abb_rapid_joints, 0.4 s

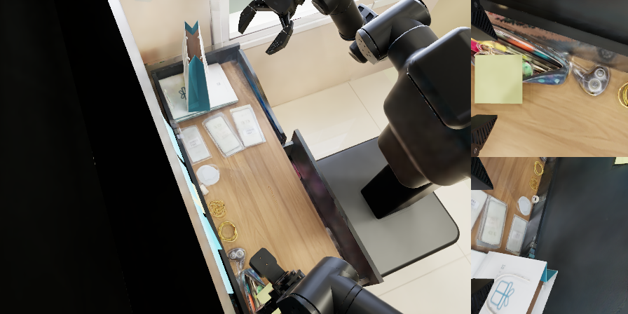R joints 25 -20 -76 -153 1 74 96, 265 -453 274, 75 31 -58, 38 -93 -1, 108. L joints 70 139 59 -105 77 63 -13, 448 191 61, 11 0 -99, -93 -34 -10, 94. Camera 564 187 1027, -16 -39 -91, -93 37 0
T_ROB_R: MoveAbsJ [25.5,-20.5,-75.8,-153.2,1.0,73.8,96.4], vmax, fine, tool0;
T_ROB_R: g_MoveTo 107.8;
T_ROB_L: MoveAbsJ [70.2,139.4,58.9,-105.1,76.7,63.2,-12.8], vmax, fine, tool0;
T_ROB_L: g_MoveTo 94.2;

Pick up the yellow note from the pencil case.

T_ROB_L: MoveAbsJ [74.8,139.9,57.8,-102.3,75.0,59.6,-11.2], vmax, fine, tool0;
T_ROB_L: g_MoveTo 86.7;
